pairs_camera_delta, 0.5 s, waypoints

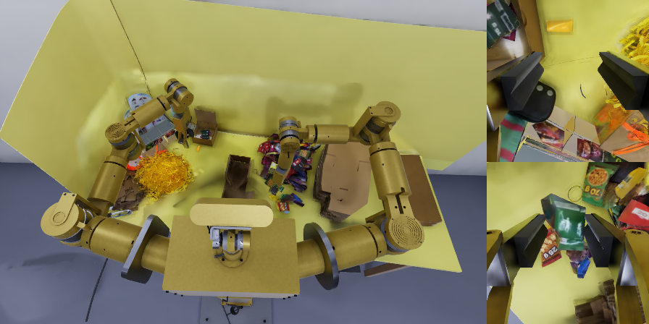R 151 119 1193, 0 47 88, 51 -76 41, 39. L -273 -106 1338, -1 49 87, -31 83 -47, 57. Camera 1198, 1 -49 -87

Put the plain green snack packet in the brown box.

R: position x=-15 y=-25 z=-24 rotation rx=-0.3 ry=-0.6 rz=+0.1 grip=-6 | L: position x=+0 y=+0 z=+0 grip=-1
